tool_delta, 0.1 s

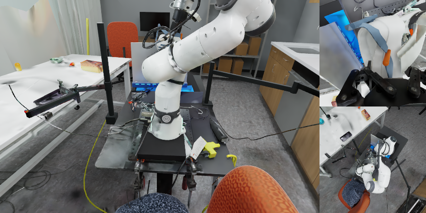R 66 188 1057, -28 95 -13, -29 -21 -93, 79. Camera 563, 0 48 88, 100 -1 0

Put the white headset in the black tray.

R442488477499502513460
